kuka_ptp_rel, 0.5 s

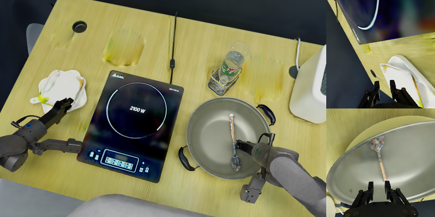R joints 24 55 -53 -117 -73 -34 59, 373 -184 85, 40 12 -91, -9 99 9, 22. L joints -36 94 96 -112 23 19 19, 360 402 99, 82 -13 -56, -50 34 -80, 21. Camera 131 21 884, 34 9 -93, 25 -97 0

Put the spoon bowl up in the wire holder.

R: PTP_REL {A1 -0.60, A2 -0.67, A3 -4.46, A4 -1.38, A5 -7.82, A6 -2.43, A7 -0.57}
L: PTP_REL {A1 9.39, A2 3.43, A3 -8.87, A4 4.09, A5 -13.03, A6 -9.89, A7 -1.05}
L: GRIP(20.4)
